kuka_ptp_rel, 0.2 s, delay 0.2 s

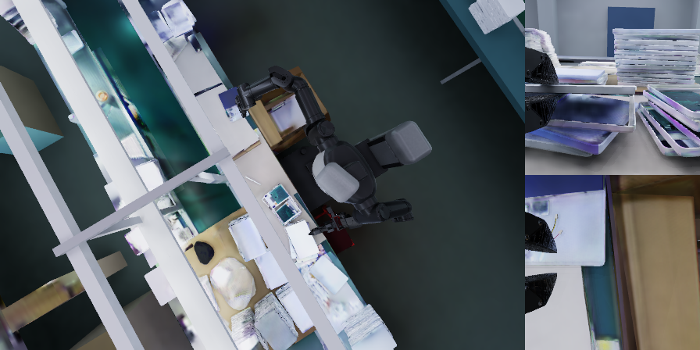R joints 74 -82 -52 -80 107 -53 -18, 235 -677 68, 14 -1 -99, 10 99 0, 23. L joints 57 23 4 -113 -69 0 25, 264 296 71, 97 -12 -23, -23 -1 -97, 10. Camera 383 -145 1529, -3 -5 -100, -86 52 0

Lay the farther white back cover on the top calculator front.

R: GRIP(23.9)
L: PTP_REL {A1 -0.67, A2 -0.66, A3 -0.58, A4 0.61, A5 -1.52, A6 1.04, A7 0.02}
L: GRIP(0.0)
